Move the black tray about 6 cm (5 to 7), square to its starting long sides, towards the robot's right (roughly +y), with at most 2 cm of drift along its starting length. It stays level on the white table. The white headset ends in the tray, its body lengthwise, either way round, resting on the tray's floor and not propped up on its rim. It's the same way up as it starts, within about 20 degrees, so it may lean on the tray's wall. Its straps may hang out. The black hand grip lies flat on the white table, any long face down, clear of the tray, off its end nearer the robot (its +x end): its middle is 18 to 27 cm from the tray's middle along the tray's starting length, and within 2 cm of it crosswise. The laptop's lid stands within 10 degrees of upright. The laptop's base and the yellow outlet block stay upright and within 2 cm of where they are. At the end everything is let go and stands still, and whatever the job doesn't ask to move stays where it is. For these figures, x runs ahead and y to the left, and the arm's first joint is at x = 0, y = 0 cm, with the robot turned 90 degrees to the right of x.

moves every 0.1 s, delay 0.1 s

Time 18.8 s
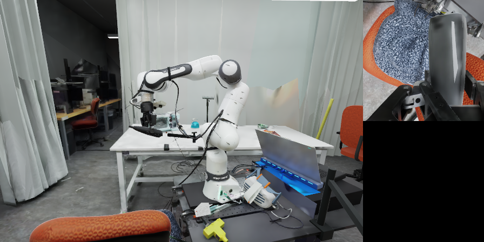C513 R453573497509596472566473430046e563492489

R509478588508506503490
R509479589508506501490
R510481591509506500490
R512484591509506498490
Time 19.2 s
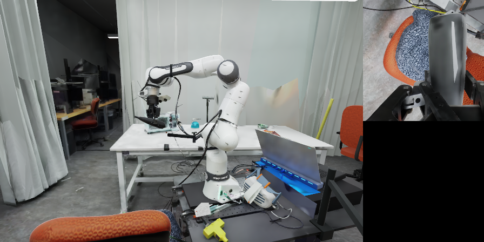C513 R456566523502597475562479424046e563492490

R514486591510506497490
R518489590510507495490
R521490590510507493490
R524492588510508492490
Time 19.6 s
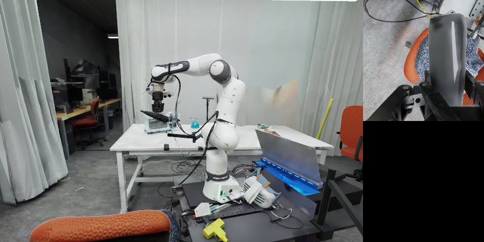C513 R460562550500598481555484418046e555491490

R525493585510508491490
R528496583510508490490
R531498583511508488490
R537502585511509485490
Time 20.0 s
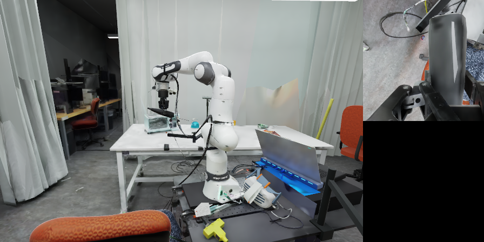C513 R468560574501599487547488413046e538491487

R543508586511510482490
R548513586510510481490
R550517585509511481490
R553518581508511482490
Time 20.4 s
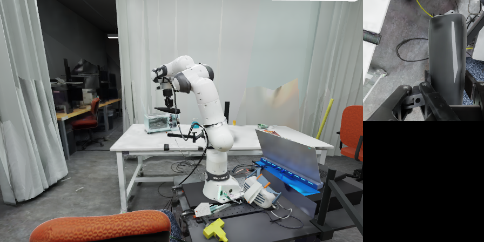C513 R481561601515599499535494407046e513499490

R555519578507511483490
R557521574506510484490
R558522571506510484490
R561525567506509484490
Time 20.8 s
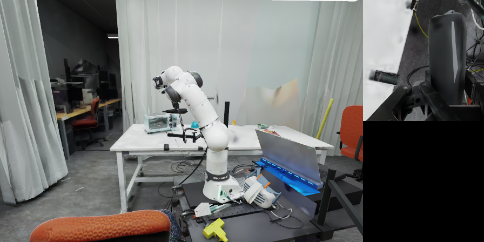C513 R497567622531595504525496403046e503511502

R562528564506509484490
R564532560506509483490
R567534558506508483490
R566534552506508483490
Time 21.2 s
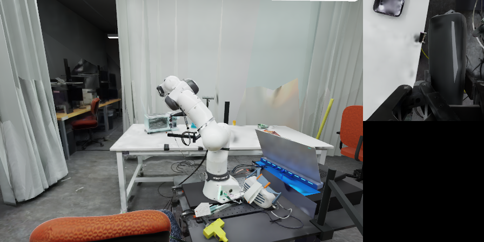C513 R511574635544590504517496402046e500521514

R565533546506508483490
R559528538505507484490
R555524533505506485490
R547518527505505487490
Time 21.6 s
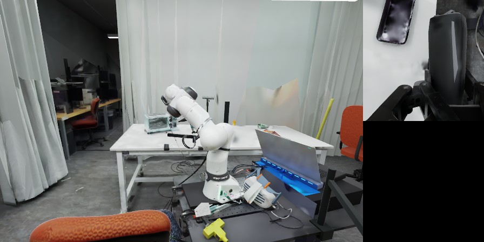C513 R527586646557582504511497401046e501533525

R542514523504505489490
R533509518504504492490
R528504515504503494490
R522500512504503495490
